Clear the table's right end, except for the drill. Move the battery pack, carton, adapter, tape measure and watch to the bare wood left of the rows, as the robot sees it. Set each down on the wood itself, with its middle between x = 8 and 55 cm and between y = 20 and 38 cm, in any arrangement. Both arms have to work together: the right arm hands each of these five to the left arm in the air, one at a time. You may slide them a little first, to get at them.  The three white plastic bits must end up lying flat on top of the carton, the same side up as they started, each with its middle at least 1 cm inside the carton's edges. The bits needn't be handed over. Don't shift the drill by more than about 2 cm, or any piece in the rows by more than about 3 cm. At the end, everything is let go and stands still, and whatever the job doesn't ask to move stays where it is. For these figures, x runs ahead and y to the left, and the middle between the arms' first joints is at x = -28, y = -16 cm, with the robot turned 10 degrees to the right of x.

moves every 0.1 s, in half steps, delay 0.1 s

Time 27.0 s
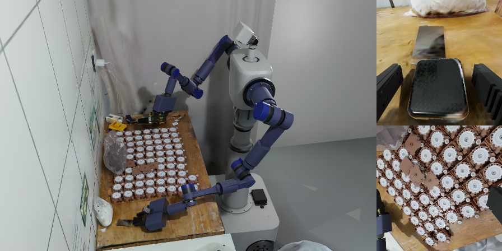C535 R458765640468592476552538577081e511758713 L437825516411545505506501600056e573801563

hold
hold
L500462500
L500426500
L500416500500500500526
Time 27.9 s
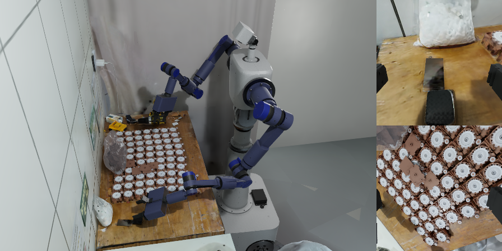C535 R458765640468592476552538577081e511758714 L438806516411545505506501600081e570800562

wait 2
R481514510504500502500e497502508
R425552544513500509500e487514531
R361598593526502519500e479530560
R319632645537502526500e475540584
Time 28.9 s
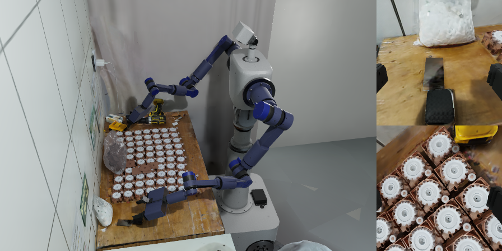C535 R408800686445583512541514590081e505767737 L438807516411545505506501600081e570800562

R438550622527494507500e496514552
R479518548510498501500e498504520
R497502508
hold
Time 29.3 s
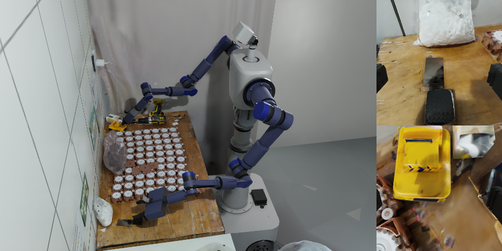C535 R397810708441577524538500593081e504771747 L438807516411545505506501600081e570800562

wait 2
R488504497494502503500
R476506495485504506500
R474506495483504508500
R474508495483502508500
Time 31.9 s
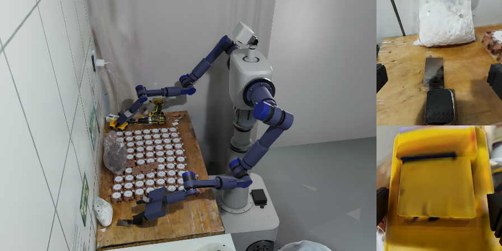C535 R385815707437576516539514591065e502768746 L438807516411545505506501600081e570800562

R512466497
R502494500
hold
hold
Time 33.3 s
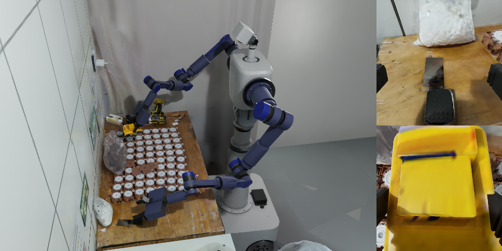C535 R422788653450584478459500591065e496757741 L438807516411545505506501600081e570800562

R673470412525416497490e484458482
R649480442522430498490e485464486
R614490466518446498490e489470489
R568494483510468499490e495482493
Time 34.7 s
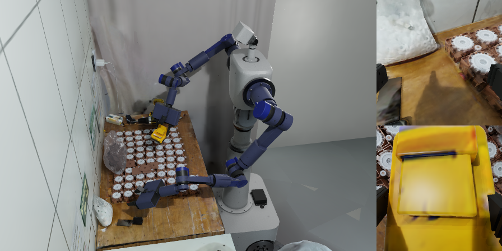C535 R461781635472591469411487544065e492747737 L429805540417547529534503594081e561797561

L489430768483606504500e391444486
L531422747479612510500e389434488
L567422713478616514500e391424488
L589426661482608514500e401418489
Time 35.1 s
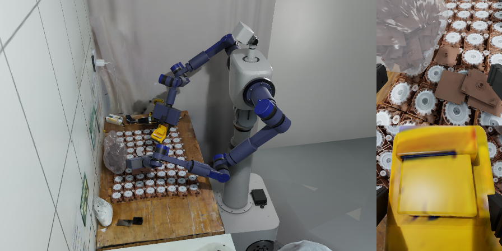C535 R461781635472591469411487544065e492747737 L431791595460553575591516538081e539785558

L597434607485596512500e416422493
L586442564489582511500e430428494
L563456533493560509500e450444497
L537474514496534504500e474468499
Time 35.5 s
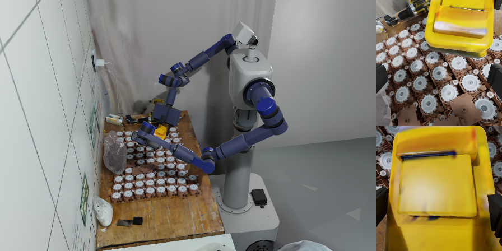C535 R461781635472591469411487544065e492747737 L450779617509560580592525470081e523770557

L514490504498512502500e490488499
hold
hold
hold
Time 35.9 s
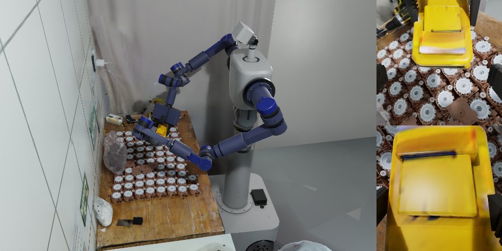C535 R461781635472591469411487544065e492747737 L453776618516561577588526461081e520767557

hold
L503508506500498498500
L506516515500498496500
L508520515
L506516515
L504514515
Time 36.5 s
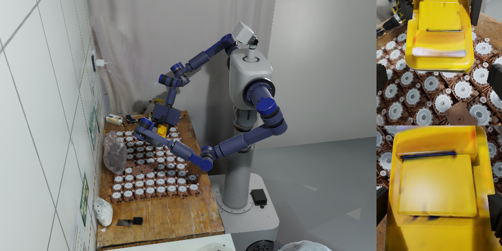C535 R461781635472591469411487544065e492747737 L454779620517561578589525462081e521768558

L502512514
L503510512
L503508512
L503508512
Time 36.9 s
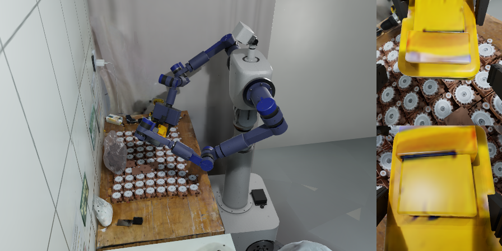C535 R461781635472591469411487544065e492747737 L455781623517561578589525462081e522770559

L503508510
L503508508
L501506508
L501506506
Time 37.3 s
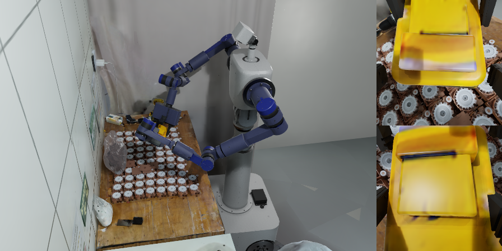C535 R461781635472591469411487544065e492747737 L455783625517561578589525462081e523771561

L501506506
L501504506
L501504506
L502504504
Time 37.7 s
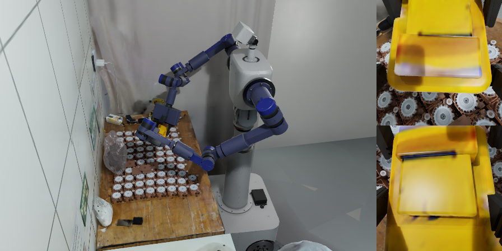C535 R461781635472591469411487544065e492747737 L455784627517561578589525462081e524771561

L502504504
L501504506
L501504506
L502504504
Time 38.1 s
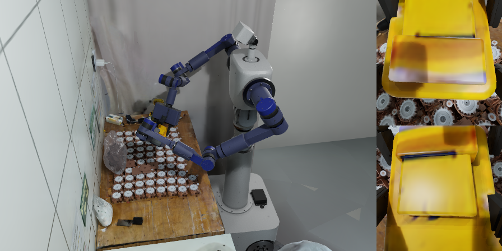C535 R461781635472591469411487544065e492747737 L456785628517561578589525462081e524771562

L502504504
L501504506
L501504506
L500504504
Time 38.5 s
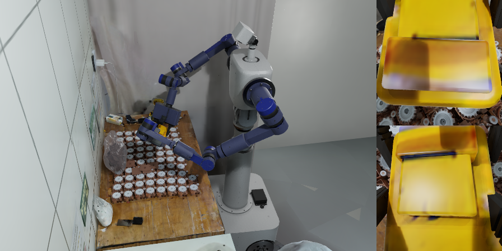C535 R461781635472591469411487544065e492747737 L456786629517561578589525462081e524772562

L500502502500498498460
L500500500500498498460
L500500500500500500460
L500500500500500500460
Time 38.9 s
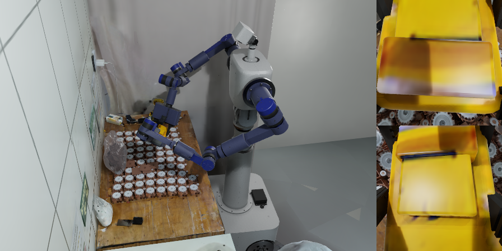C535 R461781635472591469411487544065e492747737 L456786629517561578589524462062e524772563

L500500500500500500460
L500500500500500500460
hold
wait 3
R500500500500500500518
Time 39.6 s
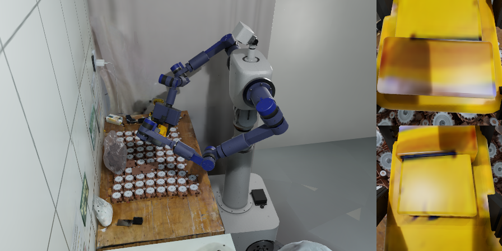C535 R461781635472591469411487544065e492747737 L456786629517561578589524462062e524772563

R500500500500500500518
R500500500500500500514
hold
hold
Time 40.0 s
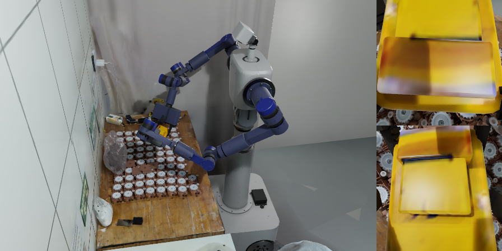C535 R461781635472591469411487544081e491746737 L456787629517561577589524462062e525772563

hold
R514458516
R527414529
R519428524
R510456517
R505480509
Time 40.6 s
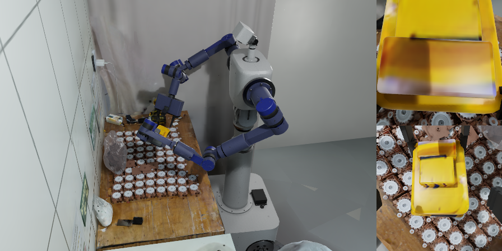C535 R465767638471591469411487544081e489742738 L456787629517561577589524462062e525772563

R502496502
hold
hold
L492510477498496500490e503502488
L478538411493482493490e513508453
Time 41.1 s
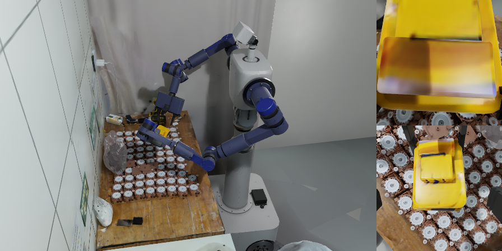C535 R466766639471590469411487544081e489742738 L456787628516561577590524462062e525773561

L465570325487466489490e526514410
L467592249482454484490e544514378
L485596199478448481490e558506359
L513584178476444481490e570498357
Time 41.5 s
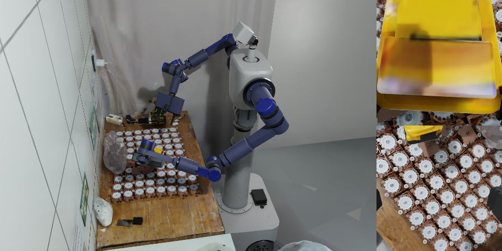C535 R466766639471590469411487544081e489742738 L450802587502568573598512486062e532774542

L541566179476446483490e579490364
L560546215479452486490e577482382
L561526277483462488490e566482411
L543510366489478493490e540486448
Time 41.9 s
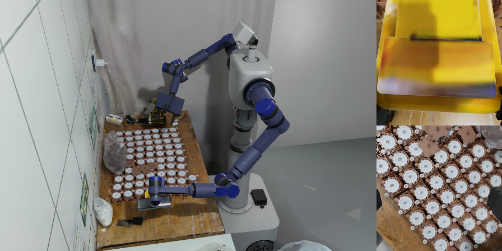C535 R466766639471590469411487544081e489742738 L459815524486580559598501522062e546772517

L518502450496492498490e516496480
L505500490
hold
hold
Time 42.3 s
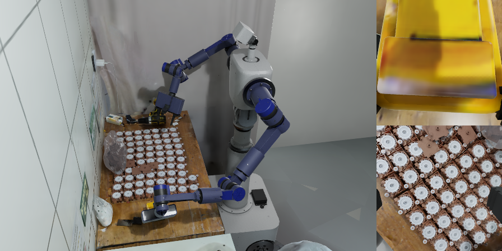C535 R466766639471590469411487544081e489742738 L463815513484582555596500528062e551771511

hold
L500504500
L500506500
L500508500
L500508500
L500506500
L500506500
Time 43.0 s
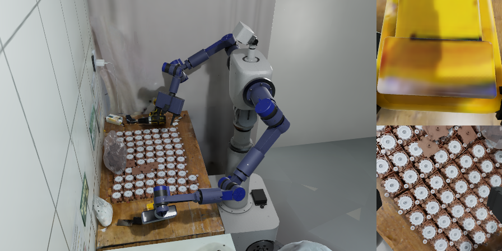C535 R466766639471590469411487544081e489742738 L463817513484582555596500528062e551771511

L500506500
L500506500
L500508498
L500508500
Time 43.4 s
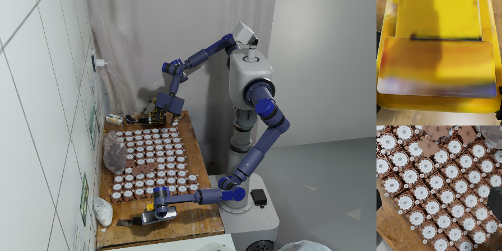C535 R466766639471590469411487544081e489742738 L463818513484582555596500528062e551771511

L500506500
L500506500
L500506500
L500508500
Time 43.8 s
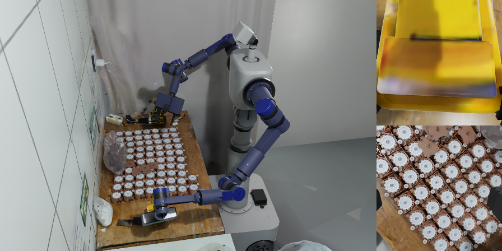C535 R466766639471590469411487544081e489742738 L463819513484582555596500528062e551771512

L500508500
L500506500
L500506500
L500508500
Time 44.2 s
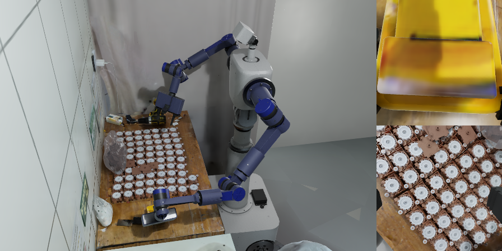C535 R466766639471590469411487544081e489742738 L463821513484582555596500528062e551772512

L502508498
L500506500
L500506500
L500506500
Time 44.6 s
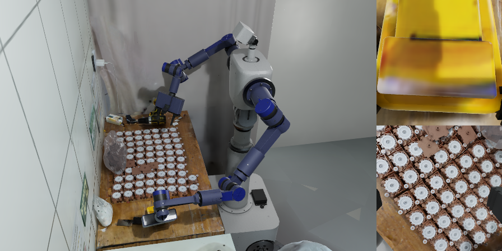C535 R466766639471590469411487544081e489742738 L463822513484582555596500528062e551772512

hold
L500504500
L500506500
L500504500
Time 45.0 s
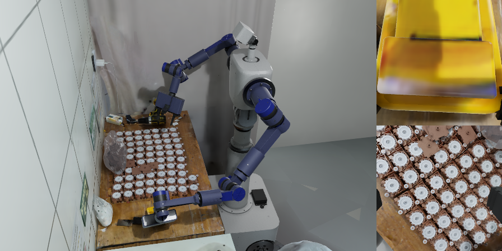C535 R466766639471590469411487544082e489742738 L463823513484582555596500528062e551772512

L500504500
L500506500
hold
L502504500
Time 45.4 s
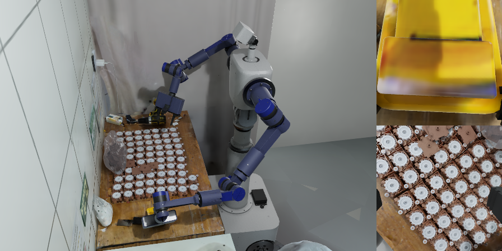C535 R466766639471590469411487544082e489742738 L463824513484582555596500528062e551772512

L502506500
L500504500
L500504500
L500506500
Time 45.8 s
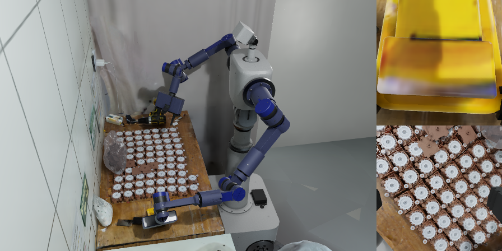C535 R466766639471590469411487544082e489742738 L463825513484582555596500528062e551772512

L500506500
L500504500
L500500500
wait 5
L500500500500500500521
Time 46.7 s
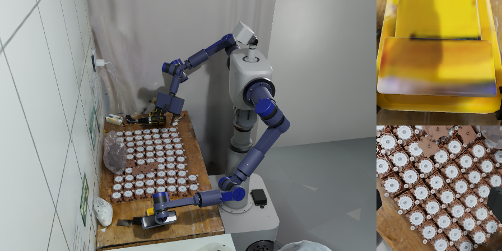C535 R466766639471590469411487544082e489742738 L462825513484581556596500528062e551772513

L500500500500500500521
L500500500500500500517
hold
hold
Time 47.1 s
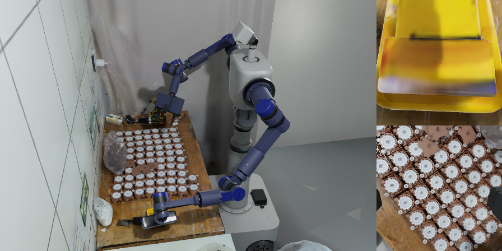C535 R466766639471590469411487544082e489742738 L462825513483582555596500528081e551772512

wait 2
L501462492
L504426484
L504414482
L504412482
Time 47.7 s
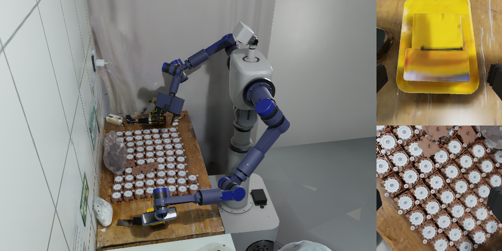C535 R466766639471590469411487544082e489742738 L463816511484582555596500528081e551770511

L501448488
L500488496
hold
hold
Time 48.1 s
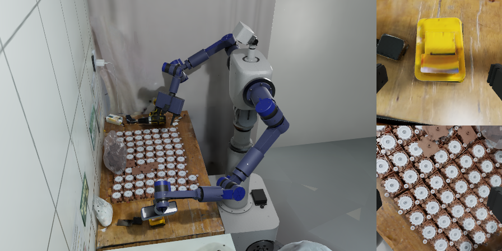C535 R466766639471590469411487544082e489742738 L463806509483582555596501528081e550768508

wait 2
R496498500e500500502
R488494501498498502500e500502500
R475492503e502504502
R463488506500498504500e500502500
R451484507501496506500e502504498
R442484512501496508500e502506498
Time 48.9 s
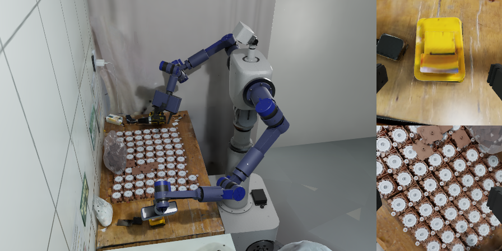C535 R460763640470590468410485542082e489742739 L463806509483582555596501528081e550768508

R434482517499496508500e502508502
R423484524501494508500e502508502
R418486533503494510500e502508500
R411488542505496511500e502508502
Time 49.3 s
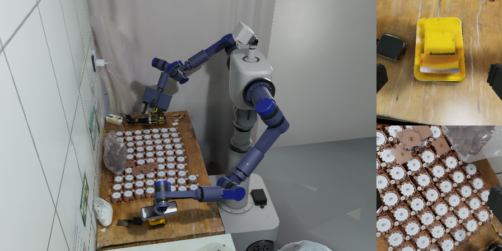C535 R445760644465588467410478537082e489744738 L463806509483582555596501528081e550768508

R408490550507496509500e502506500
R405496560507494509500e502508500
R408504568509492507500e502510502
R409512577511492505500e502508502
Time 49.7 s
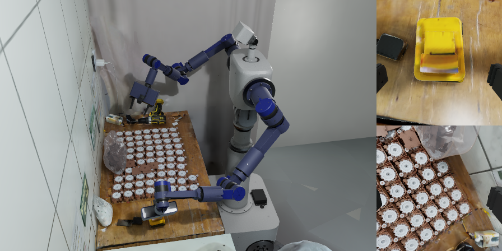C535 R425758656460587470410469530082e490745739 L463806509483582555596501528081e550768508

R412518587513494506500e502508502
R419524594514494504500e502508504
R425534600516492502500e502508504
R432540603516490500500e500508504
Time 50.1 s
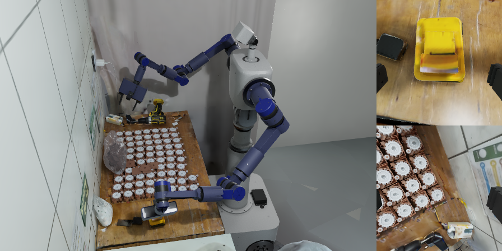C535 R406762675459588476409463521082e490747739 L463806509483582555596501528081e550768508

R442550606517488496500e499508506
R452554605517488494500e499508506
R462560606517488494500e501510506
R472564606515486492500e501512506
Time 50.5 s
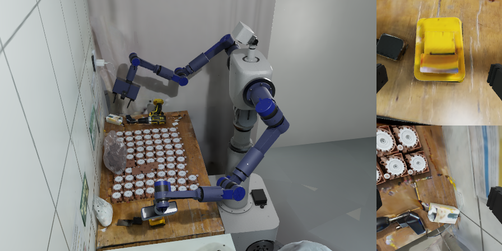C535 R394773698463591484407463506082e490749740 L463806509483582555596501528081e550768508

R481566601513484489500e501508506
R490564593513484489500e499508508
R498566588511484489500e501510508
R503566583509484489500e501510508
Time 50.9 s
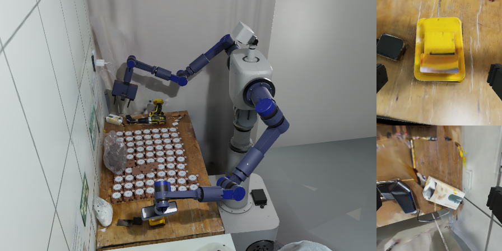C535 R390786719471595490405470490082e490751742 L463806509483582555596501528081e550768508

R508562575509486489500e499506508
R513558566509486489500e499506506
R514552556507486489500e499504506
R515546548503486490500e499502506
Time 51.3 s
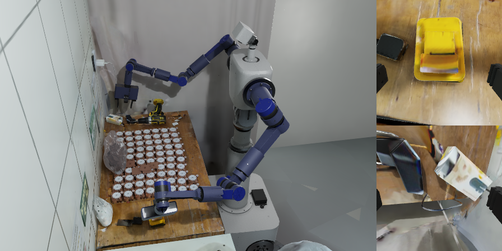C535 R392799734479598494405479477082e490752743 L463806509483582555596501528081e550768508

R514538540503488492500e500504504
R513530530503492492500e500502504
R510522521501494494500e500502504
R505512513e502502502
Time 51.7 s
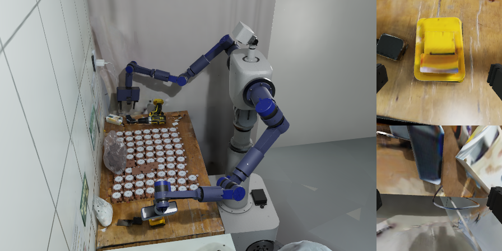C535 R394807742486599495406485469082e490753744 L463806509483582555596501528081e550768508

R502504504e502502500
hold
hold
hold
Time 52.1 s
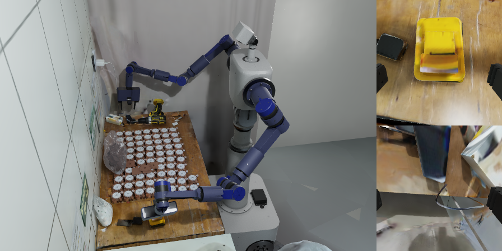C535 R395808743487599495406486468082e490753745 L463806509483582555596501528081e550768508

hold
R502512496502502500472
R503522494502502500472
R505528494500502500484
R502516496498502500495
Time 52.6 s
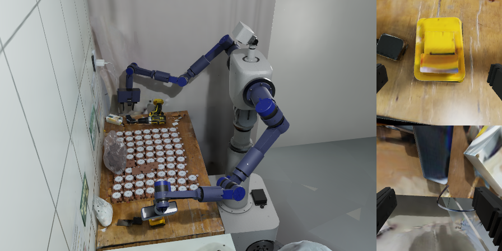C535 R395811743486599496406486469057e491754744 L463806509483582555596501528081e550768508

R500518498
R496524500
R496524498
R498524498
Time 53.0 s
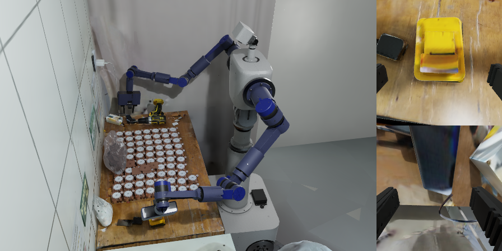C535 R395816742486599495406486469054e491755744 L463806509483582555596501528081e550768508

R498526500
R496524500
R496522500
R498520500
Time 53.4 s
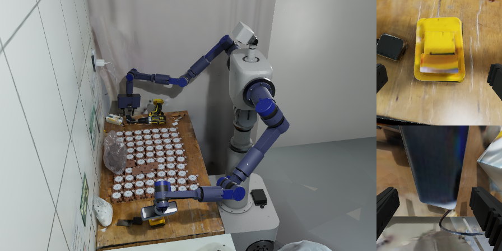C535 R394821742487599495406486469054e491755745 L463806509483582555596501528081e550768508

R500512500500500500460
R500502500500500500460
R500500500500500500460
R500500500500500500470
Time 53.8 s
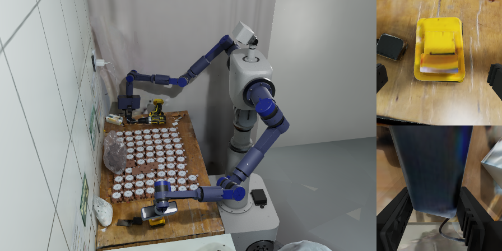C535 R394823742486599495406486469031e491755745 L463806509483582555596501528081e550768508

R500500500500500500470
R500500500500500500470
R495486510
R492472519
R493450509
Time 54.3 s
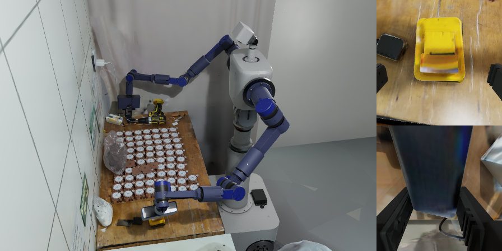C535 R394821743487599495406486469031e490754746 L463806509483582555596501528081e550768508

R494434495
R495428489
R497428490
R497460494
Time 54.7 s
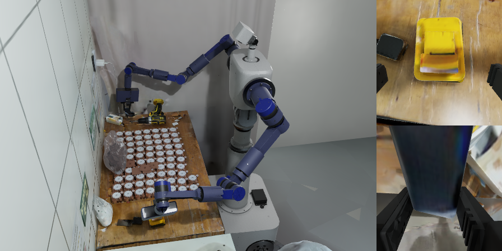C535 R393808743487599495406486470031e488751745 L463806509483582555596501528081e550768508

R498490498
hold
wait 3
R503502488500502500490e503504494
R510506463496506500490e511514487
